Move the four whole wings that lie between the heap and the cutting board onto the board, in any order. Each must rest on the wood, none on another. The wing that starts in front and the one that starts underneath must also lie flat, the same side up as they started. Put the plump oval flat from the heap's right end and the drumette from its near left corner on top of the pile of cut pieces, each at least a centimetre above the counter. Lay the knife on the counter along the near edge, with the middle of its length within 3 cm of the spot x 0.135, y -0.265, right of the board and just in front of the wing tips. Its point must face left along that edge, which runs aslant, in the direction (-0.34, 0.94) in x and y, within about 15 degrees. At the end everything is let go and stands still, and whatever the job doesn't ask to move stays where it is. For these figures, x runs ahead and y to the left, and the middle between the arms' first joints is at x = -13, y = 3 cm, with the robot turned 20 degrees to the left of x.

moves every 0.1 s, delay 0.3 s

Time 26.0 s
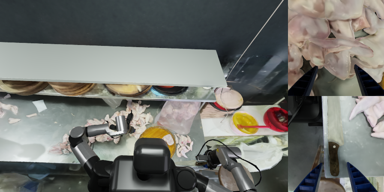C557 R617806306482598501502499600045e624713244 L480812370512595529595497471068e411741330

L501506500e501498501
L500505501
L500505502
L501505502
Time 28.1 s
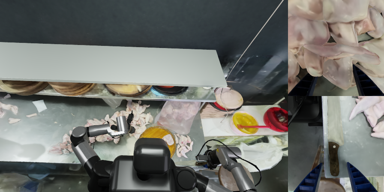C557 R617806306482598501502499600045e624713244 L481817372512595529596497470060e412742331

L500494494499512500490
L499480487500513500490
L498466484501511500490
L498458485502511500490
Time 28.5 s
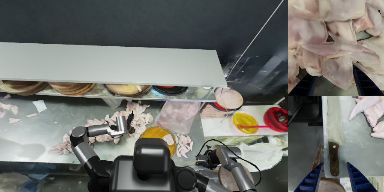C557 R617806306482598501502499600045e624713244 L481817371514595527594497465059e411741330

L498458486502511500490
L499474494502506500490e493476496
L500489502e498486499
L499497502
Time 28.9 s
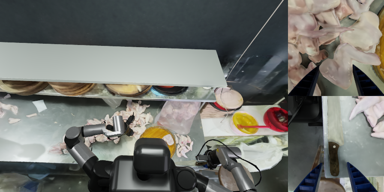C557 R617806306482598501502499600045e624713244 L480805362518596523586496449059e407734328

L499497502
L499497502
L500497502
L500498502
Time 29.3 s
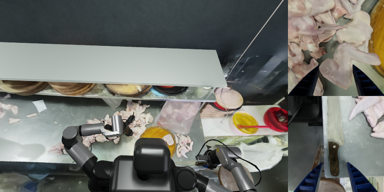C557 R617806306482598501502499600045e624713244 L480801361519595524584496447059e405729327

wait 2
L504500500500501499490e502501502
L517503498500505499490e510506508
L535507494499510499490e522513517
L550511488498514499490e534517524
L560513482498517498490e543520525
